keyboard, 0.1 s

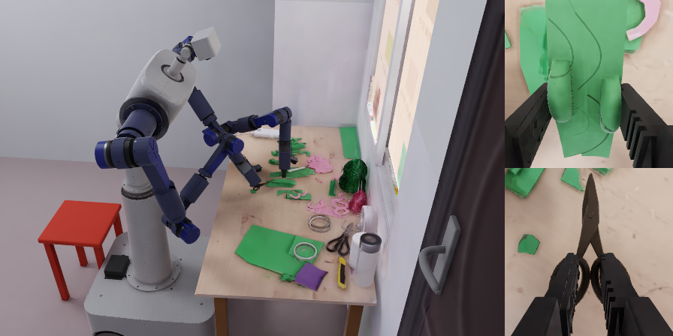R 15 1167 1593, 42 88 21, 45 0 -89, 12. L 134 1176 1687, 1 100 0, -4 0 -100, 34. Camera 1275, 0 56 83, 100 0 0

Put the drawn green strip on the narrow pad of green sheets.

R> a1 s27 e2 x3 L> f8 w14 x5
